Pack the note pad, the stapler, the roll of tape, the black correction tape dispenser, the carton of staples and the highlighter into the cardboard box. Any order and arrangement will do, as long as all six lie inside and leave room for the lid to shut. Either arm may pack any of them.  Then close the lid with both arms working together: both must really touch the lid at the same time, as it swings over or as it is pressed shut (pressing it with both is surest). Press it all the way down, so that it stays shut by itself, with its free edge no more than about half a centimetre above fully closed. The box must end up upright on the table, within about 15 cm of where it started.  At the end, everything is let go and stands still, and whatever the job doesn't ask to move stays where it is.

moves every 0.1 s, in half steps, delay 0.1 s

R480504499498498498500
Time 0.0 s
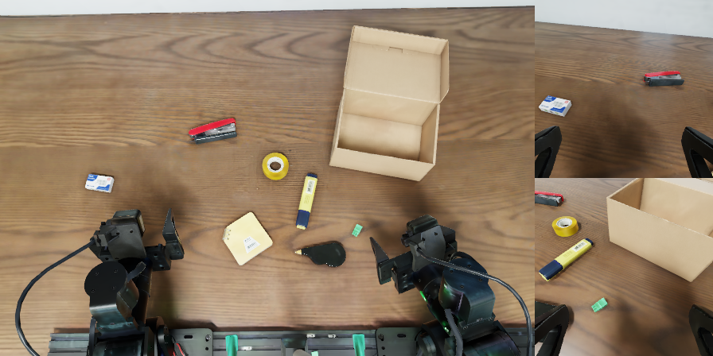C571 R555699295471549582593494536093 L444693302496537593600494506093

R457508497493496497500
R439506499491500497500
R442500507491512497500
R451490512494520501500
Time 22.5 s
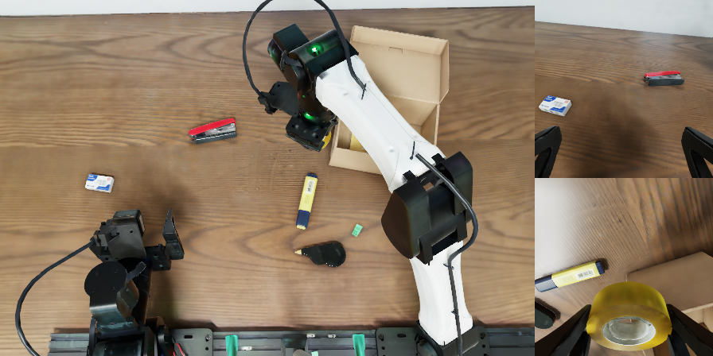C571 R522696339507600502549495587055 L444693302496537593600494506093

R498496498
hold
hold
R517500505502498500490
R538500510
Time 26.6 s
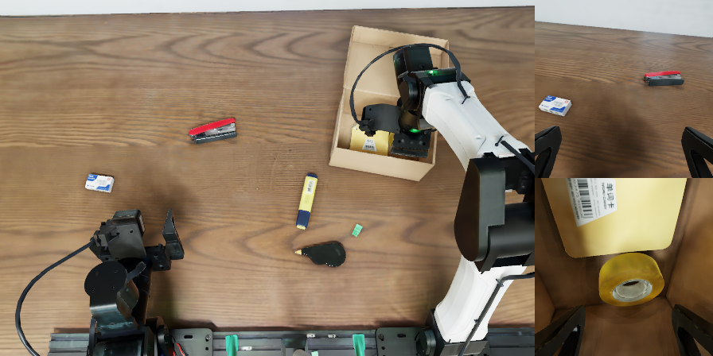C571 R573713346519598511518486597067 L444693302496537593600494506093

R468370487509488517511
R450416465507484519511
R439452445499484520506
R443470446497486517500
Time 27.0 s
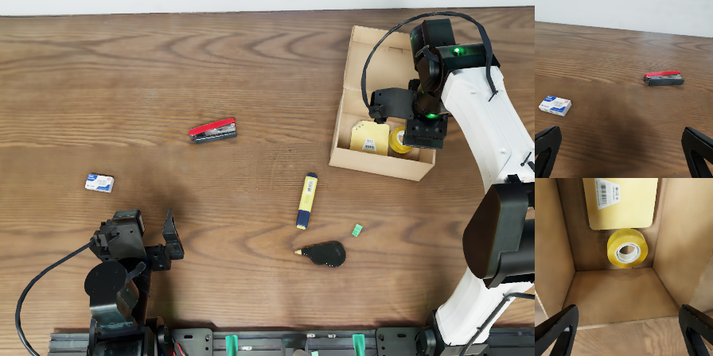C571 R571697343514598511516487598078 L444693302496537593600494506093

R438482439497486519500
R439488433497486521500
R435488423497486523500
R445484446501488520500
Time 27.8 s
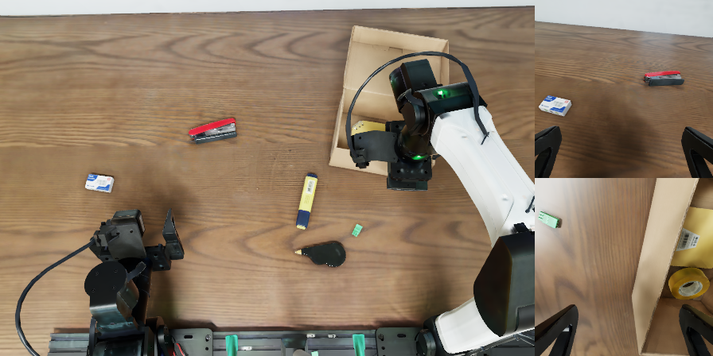C571 R558700322501600503505497600079 L444694302496537593600494506093

R430496426500486528500
R429498424498488529500
R447492448499494522500
R445492448497494523500
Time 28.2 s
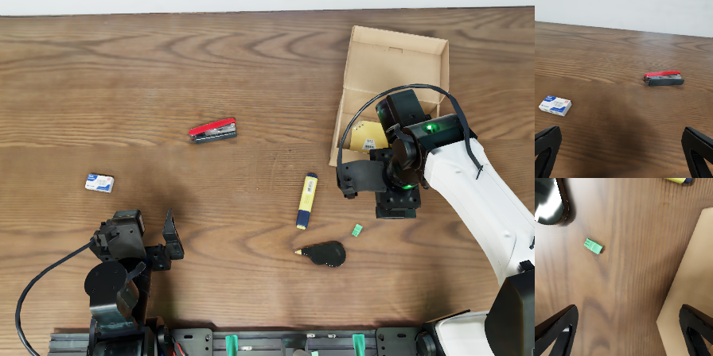C571 R550702310492600500497499600079 L444694302496537593600494506093

R442496442499494522500
R434500425498492525500
R449494445499496520500
R449496447497496521500
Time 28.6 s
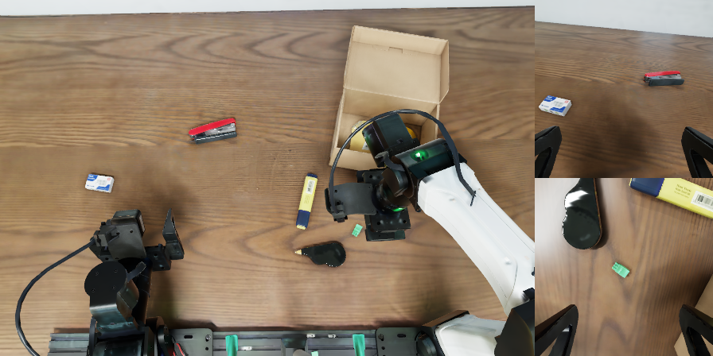C571 R544704301485599498492501600079 L444694302496537593600494506093

R444500442497496521500
R443502432497496521500
R451496445497498521500
R462506463497500519500
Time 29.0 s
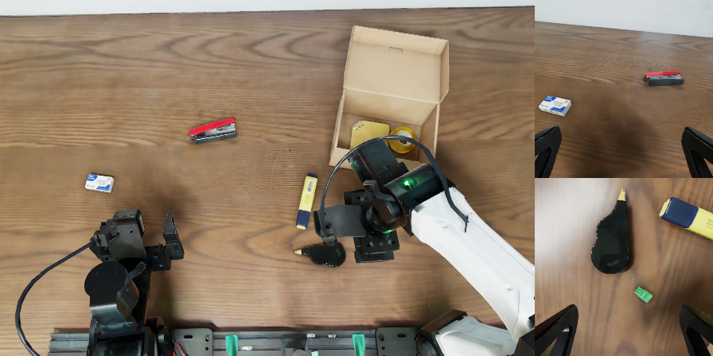C571 R538706292480598496487501599079 L444694302496537593600494506093

R468516479497500517500
R475520480496500513500
R477516481496500511500
R479514483496498511500
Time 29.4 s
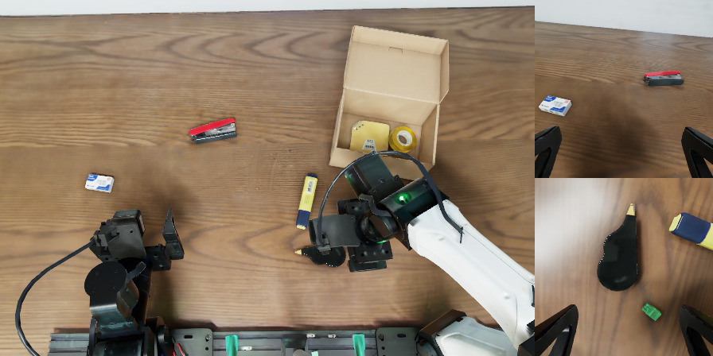C571 R535710290475597497487500599079 L444694302496537593600494506093

R479512485496498511500
R481512485493498509500
R481512485493498509500
R479512485493498509500
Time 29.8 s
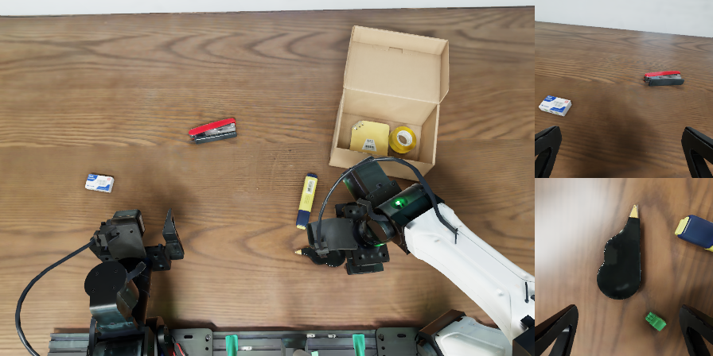C571 R534713290474597497487500599079 L444694302496537593600494506093

R481506485495498509500
R482500487495498509500
R484496488495498509500
R484494490497498509500
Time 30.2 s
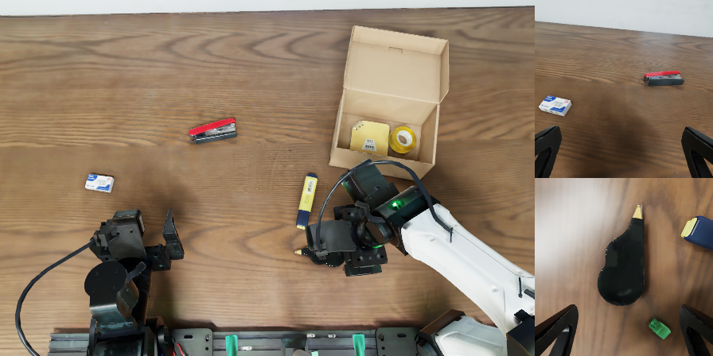C571 R534715289473596496486500599079 L444694302496537593600494506093

R484494490497500507500
R484494490497500507500
R487494492497500507500
R491496495
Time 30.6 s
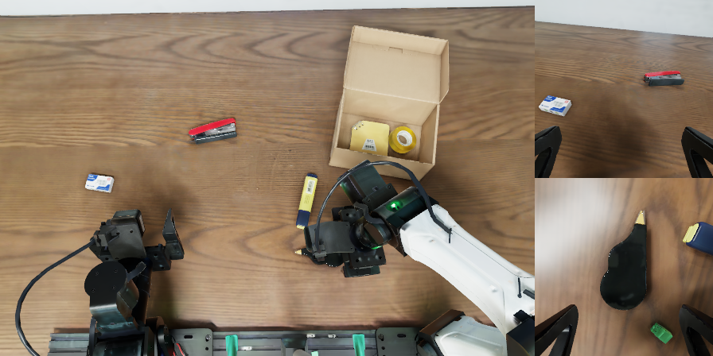C571 R532715288472596495486501599079 L444694302496537593600494506093

R495496497
hold
hold
hold
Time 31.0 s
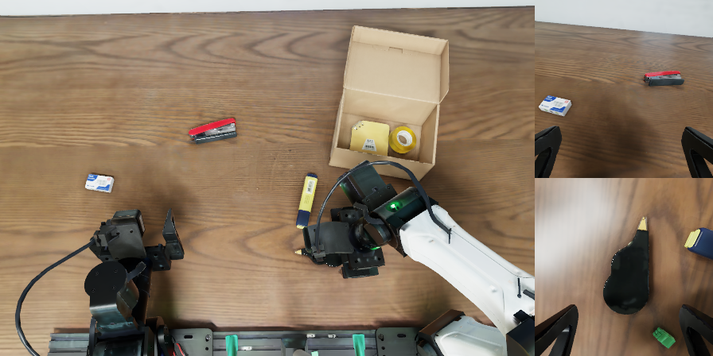C571 R532715288470595494486502599079 L444694302496537593600494506093

hold
hold
hold
hold
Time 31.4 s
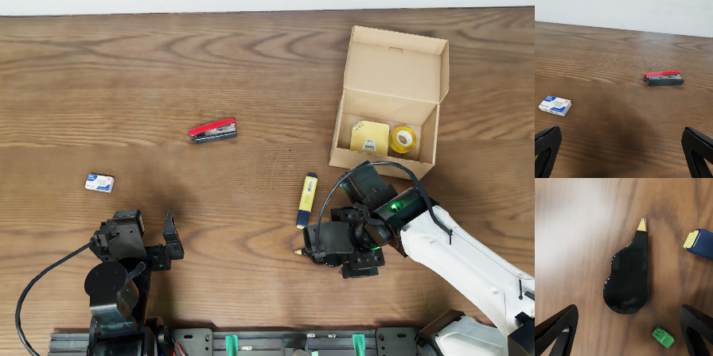C571 R532715288470595494486502599079 L444694302496537593600494506093

hold
R496522499
R493544495
R493558493
R496566488495504495500
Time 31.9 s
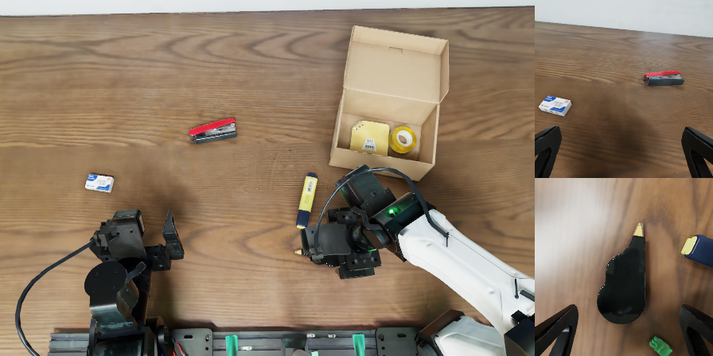C571 R530718288468595497485498599079 L444694302496537593600494506093

R501546492495504495500
R507526493495504495500
R506512499497502494500
R504508501
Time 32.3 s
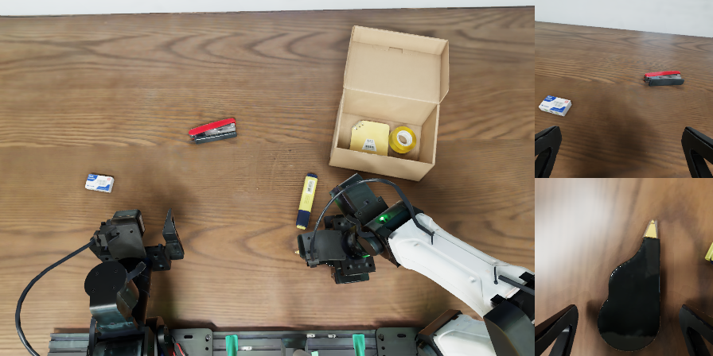C571 R529724287468595496486500599079 L444694302496537593600494506093

R504508501497502496460
R504508501497502496460
R505506503499502496476
R505506503499502496488
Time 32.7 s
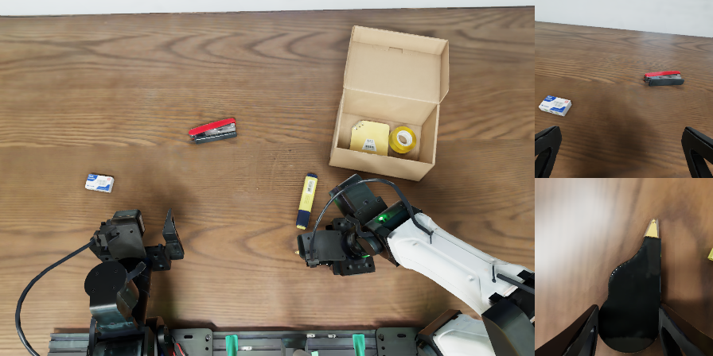C571 R529724286469595495486501599046 L444694302496537593600494506093

R505506503499502496488
R505506503499500496488
R505504503
R505504503
R498474512504500499490
R493446519509500503490
R503416544514508502490
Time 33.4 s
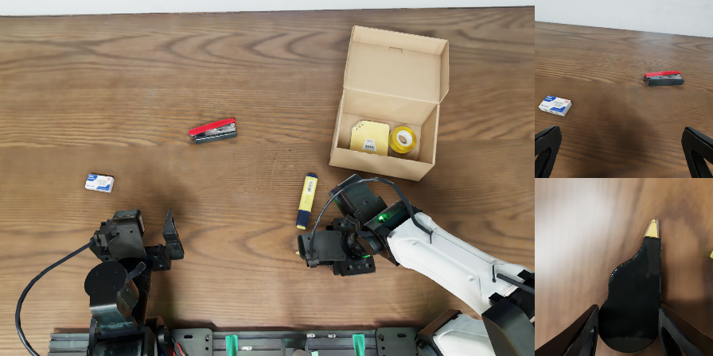C571 R530724286470595494486502599046 L444694302496537593600494506093

R511392571521516505490
R523390596529526504490
R533398606533532501490
R539406607532536499490
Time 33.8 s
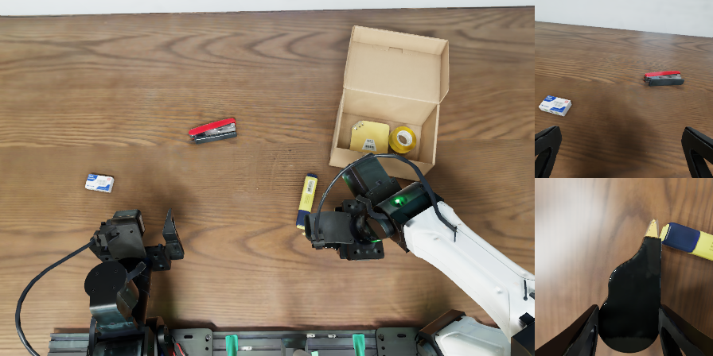C571 R533711294470596502495496600046 L444694302496537593600494506093

R543408605532536499490
R539414597528532500490
R538418589524526500490
R524438561516516501490
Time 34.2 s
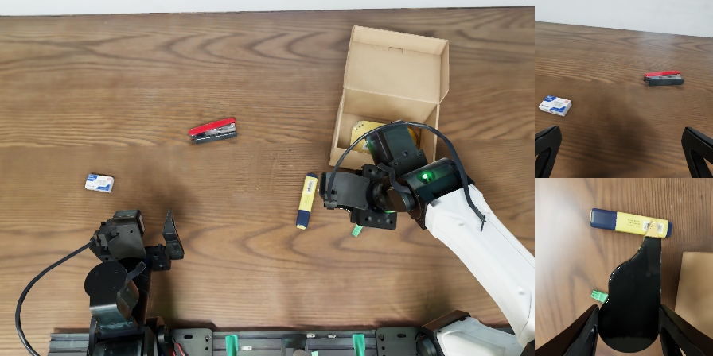C571 R539700309473594519513484598046 L444694302496537593600494506093

R513464534510508500490
R506480515
R506482513
R504482514
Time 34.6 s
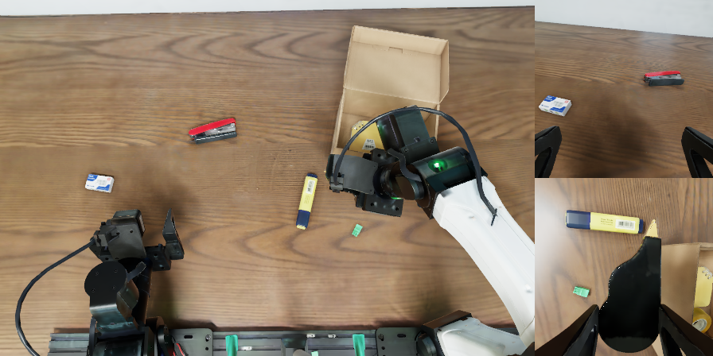C571 R541696313474594524517480597046 L444694302496537593600494506093

R504482514
R502484512
R503488508
R501494504
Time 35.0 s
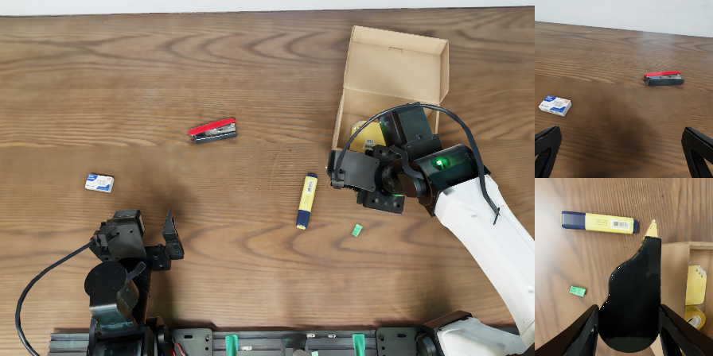C571 R541694315474593525518479596046 L444694302496537593600494506093

hold
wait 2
R507498519 L494502501498500500491
R516498536 L488506504498498500491
R527500558 L491506505498500500495
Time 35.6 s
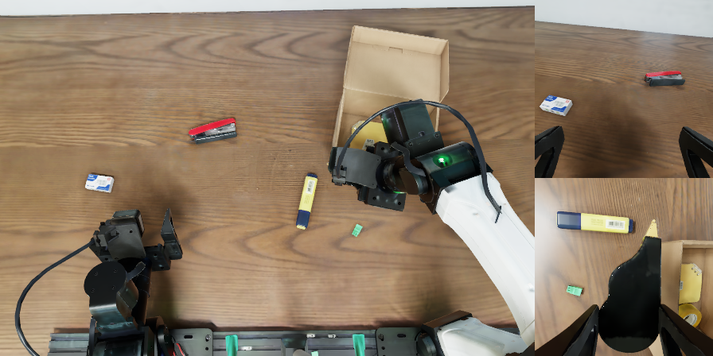C571 R542693317475593527520478596046 L443694302495537593600494508087

R529504566 L497506505
R524502563498492502490 L501510504496506501500
R522502561498490502490 L501510504496506501500
R522500565499490504490 L501510506498506500500
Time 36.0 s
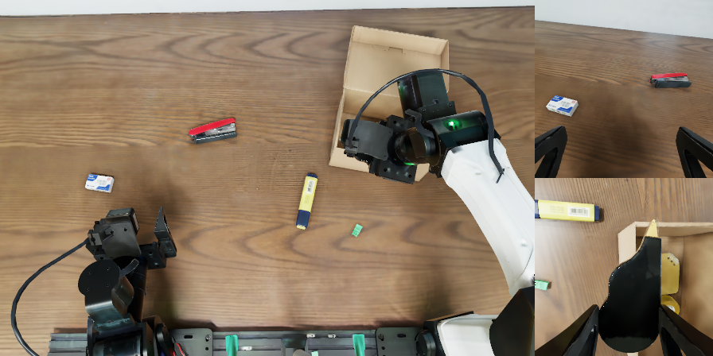C571 R548693329477594527522478595046 L441693302493537593599494509085

R525502571499490504490 L501508506498506500500
R513504546499490504490 L503512504498506500500
R511506547501490504490 L502516502496506501500
R515504554499490504490 L499514504496506501500
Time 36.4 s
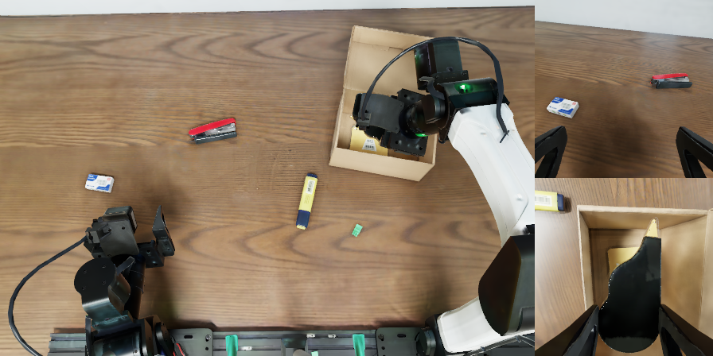C571 R554693340477594527521478595046 L441693303494537593599494509085

R517506556499492504490 L499512504496506501500
R516524548499492504490 L501516504496506499500
R510536541499490504490 L501512504498506500500
R503560518495492505490 L495510509496506501500
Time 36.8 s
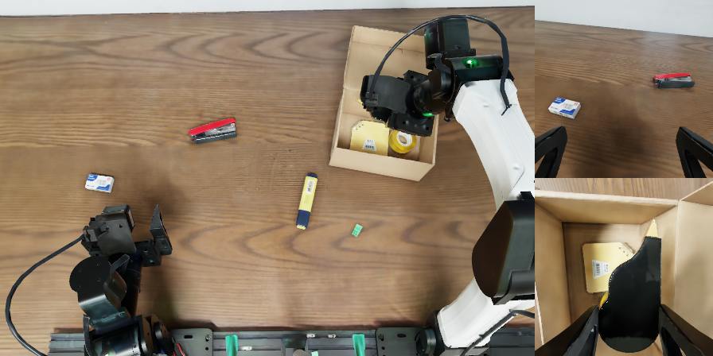C571 R558695349477594526520478595046 L439694303494537593599495509085

R496578501495492505490 L489508510494508503500
R489566483493494505490 L493508507494508501500
R480574475489492506490 L495504509496510503500
R471576480493490505490 L496500511498510502500
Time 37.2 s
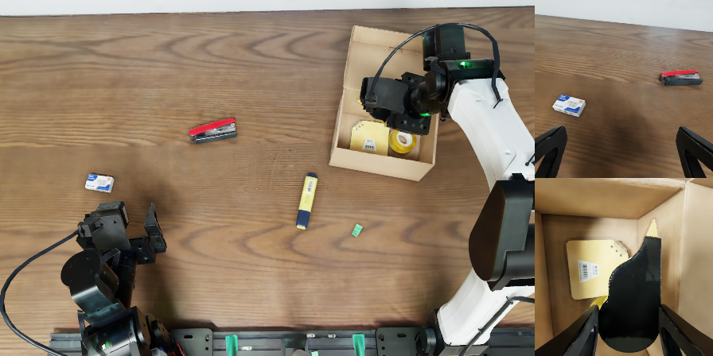C571 R559702352477593527519477595046 L437695304494540591599495509085

R471584482493492505490 L490504512494510503500
R476588477488494504490 L490502512494510503500
R480580477490494504490 L488498514497512505500
R484570478490494504490 L486490516499512504500
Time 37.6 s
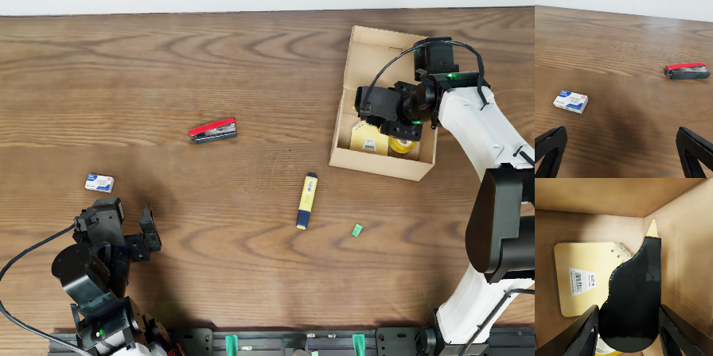C571 R558711354476593528518476595046 L434699306495545589600495508085

R484552476490496504490 L486486516501512504500
R486538476490496504490 L489486518501512506500
R484530476492496503514 L487484518499512506500
R484528478492496503514 L483486519499512506500
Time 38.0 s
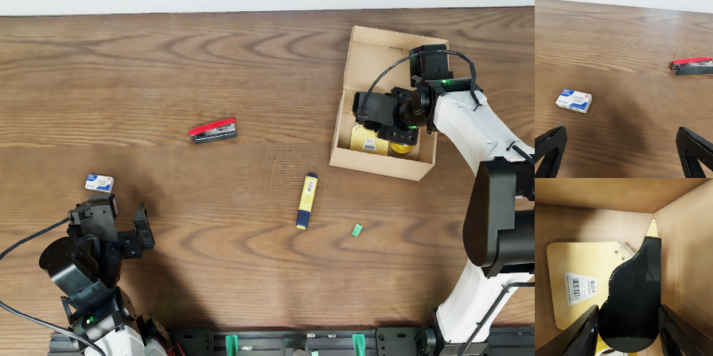C571 R558716354476593527518477596047 L431701307497549587600495506084

R486528476492496503510 L481484519499510506500
R486526476492496503500 L481486519499512506500
R486492490497496505500 L481484519499512506500
R491454507505496503500 L481482519499510508500
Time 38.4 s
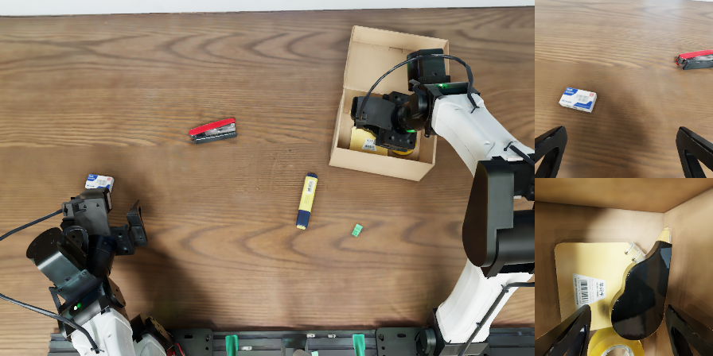C571 R557718352476594525518478596058 L428703309499553585600496504084

R495436517509498503500 L487480518501510508500
R495408523510508502500 L484482517503510508500
R495386519509518505500 L482484517501508506500
R495386517509522505500 L484484517501508506500
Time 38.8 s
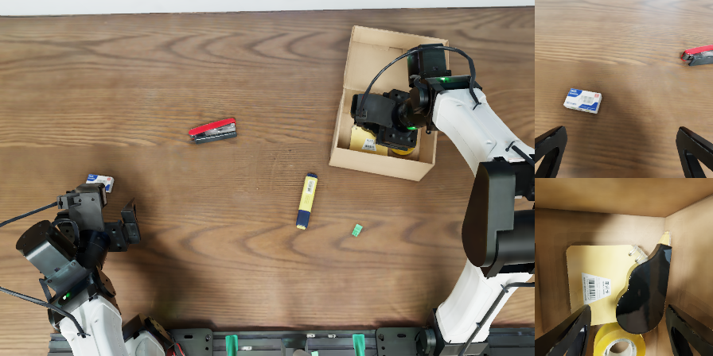C571 R557714351475594522519483597058 L425703310501557582600497501084

R485384508509532503500 L483484519501510506500
R474392490505542503500 L480486517501510504500
R478412491504538501500 L484484517503508504500
R477434479502542502500 L486486516501508504500
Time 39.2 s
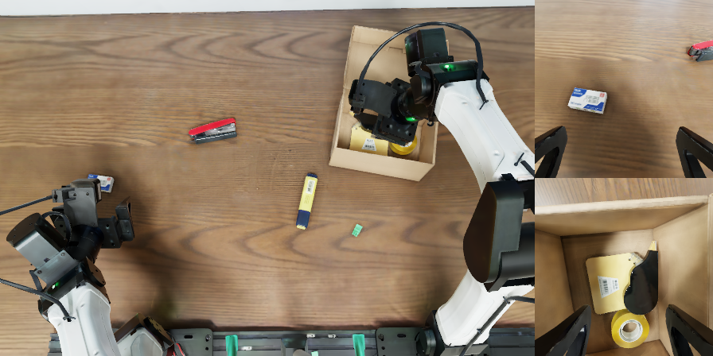C571 R553702348476595522531486594058 L422705311502560580600497499084

R474456464498548498500 L484490517499510504500
R480468463498540498500 L484490515501508504500
R477476457496546499500 L484492515501508504500
R477478457496554499500 L482492517498508502500
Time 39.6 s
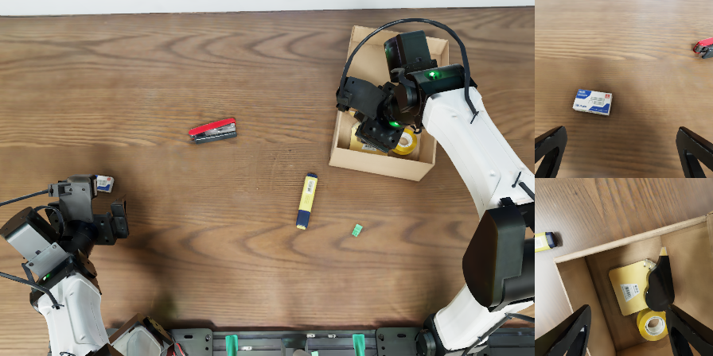C571 R546697343480595523547489588058 L420706313503562578600498497084

R466478453498560500500 L477492520496510503500
R464474451500564500500 L477494520497510505500
R469476454500566502500 L477494520499510504500
R471478458500568502500 L477494520499510504500
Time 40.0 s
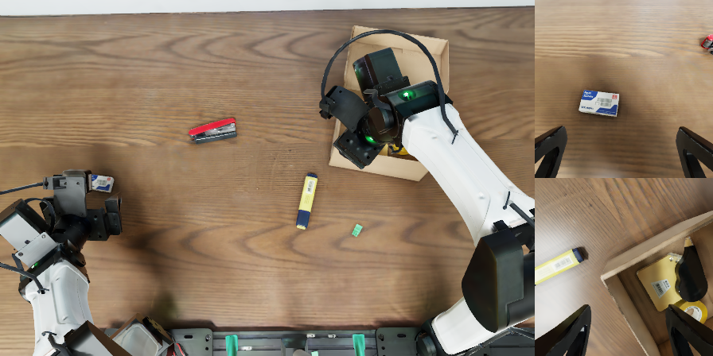C571 R538697335485596523566493575058 L417707315505566575600498495084

R471480456502570502500 L476496518496510503500
R471480456502570502500 L477496520496510503500
R471478456504570501500 L485500523498512502500
R473478458506570501500 L494502523498512502500
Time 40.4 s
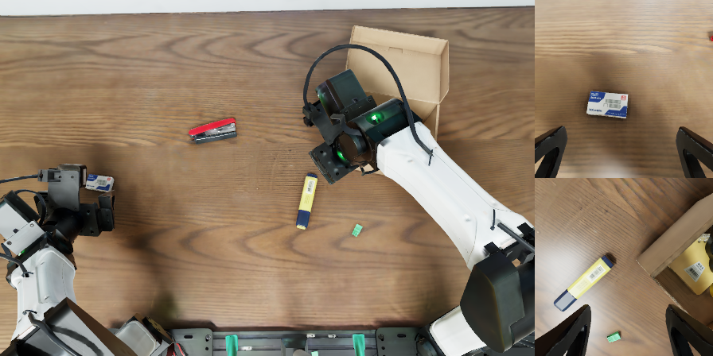C571 R529697327491597523584495554058 L413708317507569572600499492084

R471484456506570501500 L495506521498510502500
R469492456506570501500 L491506522500508502500
R471502458508572501500 L489508522498508502500
R471512460510572502500 L488508524499508504500
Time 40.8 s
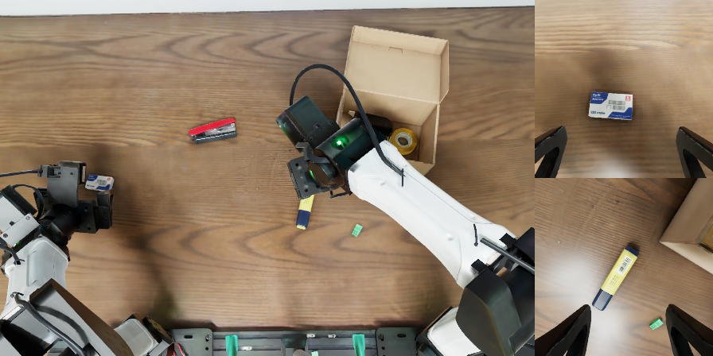C571 R520697318497597524596496528058 L412711318509571570599497490084

R488538476510570500500 L486506525501508506500
R503556491510566500500 L485506523501506504500
R513554506510554498500 L489502520501506504500
R518544509508542497500 L489498520501506504500
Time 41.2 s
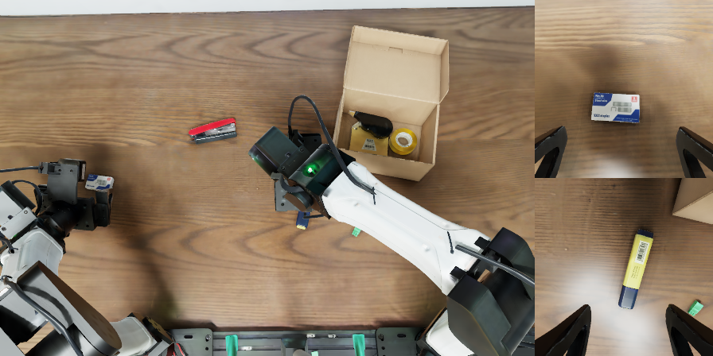C571 R515703313502597525600498499058 L410714320510573568599497488084

R514534512510532498500 L491496518503506506500
R514532512508526497500 L493496517503506504500
R516528510507520495500 L494498515503504504500
R514522510507516495500 L494496515
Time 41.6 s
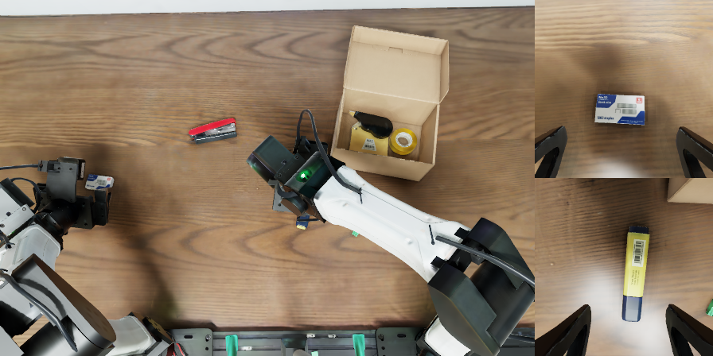C571 R516710313505596526599499484058 L409715320510574567599498487084

R514518510507514495500 L494494515503504504500
R514516510507512495500 L496496515
R514516510507512495500 L496496515502506502500
R514516510507512495500 L496496515502506502500
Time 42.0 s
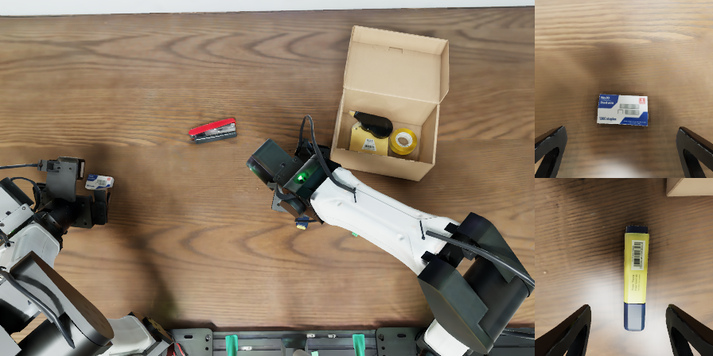C571 R516713314506596526598500478058 L409716321510574567599498487084

R514512510505510495500 L496494515502506502500
R513508508505508493500 L498492514
R513502508505506493500 L500492512
R514500510507504495500 L502494512
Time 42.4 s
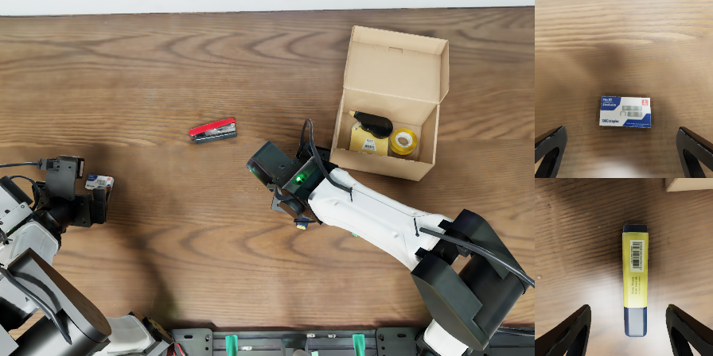C571 R516715314507596526597500475058 L408716321510574567599499487084

R512498510507504495500 L502494510
R514498510507504495500 L501494508
R511496508505502495500 L503496506
R509498505 L505498503
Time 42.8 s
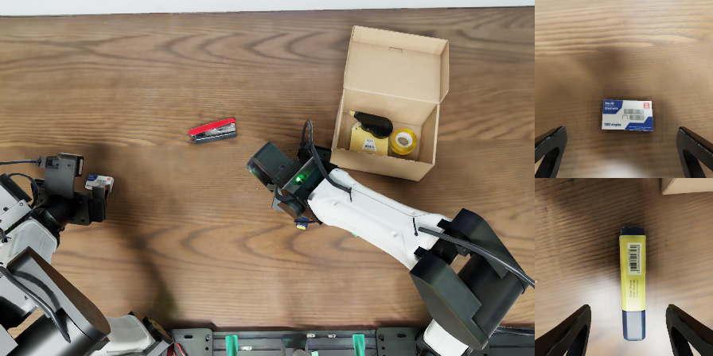C571 R517716315508596527597499475058 L408715322510574567599499486084

R505498503 L504500501
R502498502
hold
hold
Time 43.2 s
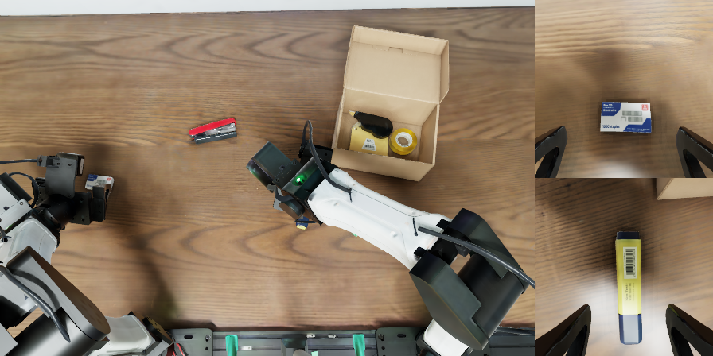C571 R517715315510595529597498474058 L408715323511574567599499485084

hold
R505520507
R512540512500498502500
R514556510
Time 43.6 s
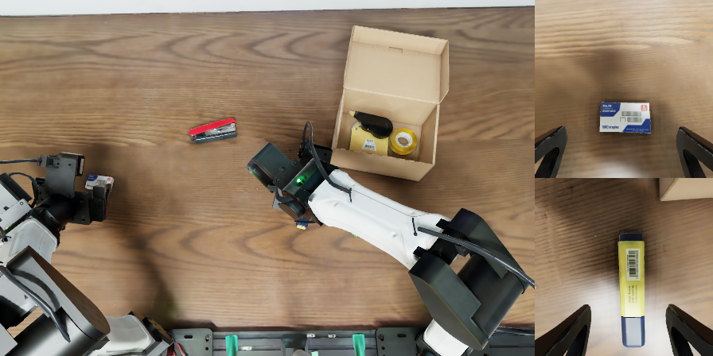C571 R517717316508595530597500474058 L408715323511573567599499485084

R515564504495494497500
R508548499493494495500
R505526495493494495500
R502510500496496499500
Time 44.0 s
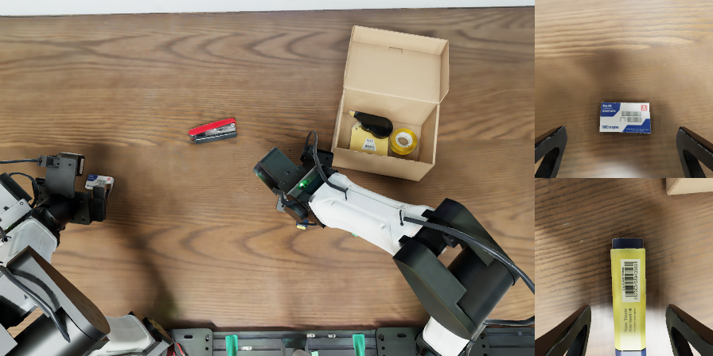C571 R519724317508595530597500474058 L408715323511573567599499485084

R500506500
R502506500496496499460
R500506500496496499460
R500506498496498501475
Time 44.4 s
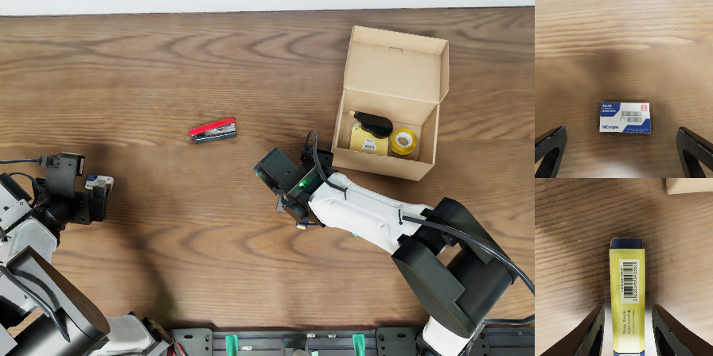C571 R519725317509595530597499475031 L408715323511573567599499485084

R498506498498498500488
R498506498498498500488
R500506498498500500489
R498506498
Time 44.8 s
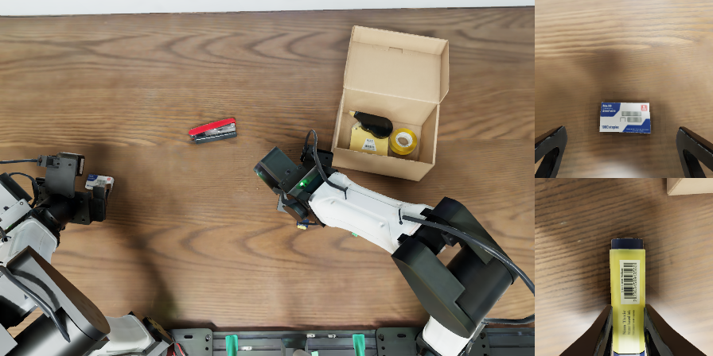C571 R519725317509595530597499476024 L408715323511573567599499485084

R498506498
R491474505501500504490
R482444513505500507490
R480420513501490508490
R480402515501480508490
R482398515500468510490
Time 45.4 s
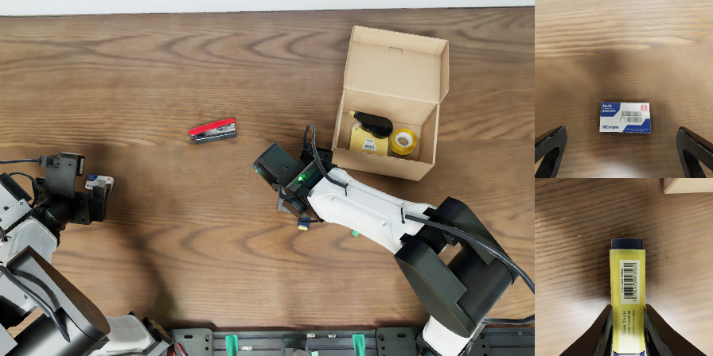C571 R519722316510596525597496478024 L408715323511573567599499485084

R480400515500458512490
R481408511498452510490
R481412507498450510490
R481414507498448512490
